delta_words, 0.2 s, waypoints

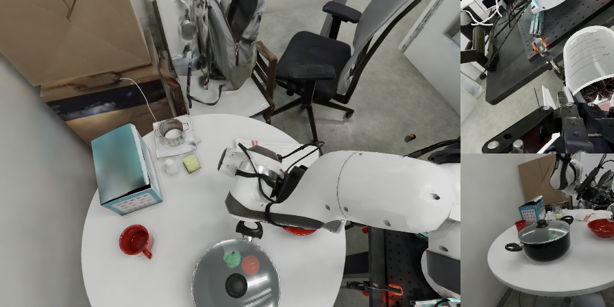R 282 745 221, 89 39 -22, -42 54 -73, 5. Camera 888, 0 89 46, 100 0 0

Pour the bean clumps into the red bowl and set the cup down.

R left 17 down 12 away 13 tipnear 5 ccw 1 tipright 10 close 5
